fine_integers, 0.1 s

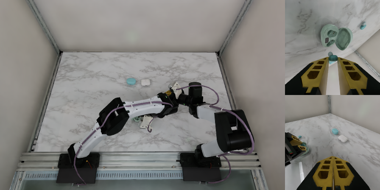R 331 -138 110, 51 76 -42, 83 -56 -1, 0. L 260 1 63, 42 51 -75, -12 85 51, 19. Camera -164 1 956, 50 -1 -86, -1 -100 1
33093,-13819,10966,-20176,-10649,-12898,0,26027,117,6263,77,25877,7536,1934

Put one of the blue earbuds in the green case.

33118,-13843,10952,-20173,-10650,-12897,0,25823,448,6087,91,25992,7684,1594
